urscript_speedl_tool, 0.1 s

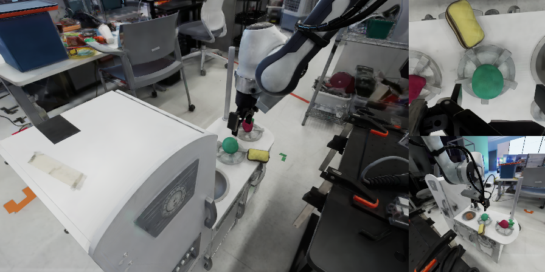R 137 481 580, -1 100 1, -65 0 -76, 86. Camera 638, 0 66 75, 100 0 0

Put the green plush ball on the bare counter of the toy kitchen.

speedl(in_tool([-0.005, -0.001, 0.006, 0.00, 0.00, 0.00]), a=5)
rq_move(2)
